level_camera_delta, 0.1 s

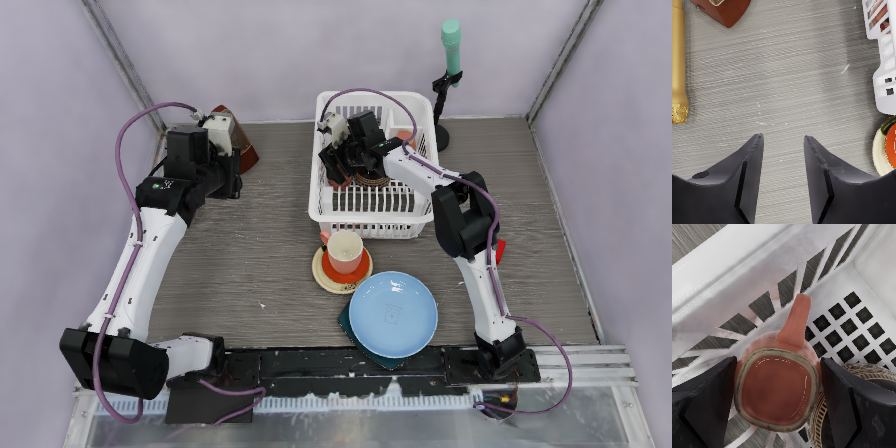R -17 874 682, -60 65 48, 61 -2 79, 63. L -237 694 509, 12 64 76, 99 0 -16, 32. Camera 958, -2 87 50, 100 2 0

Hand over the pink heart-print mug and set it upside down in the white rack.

R501509501498502500515 L500500500500500500499
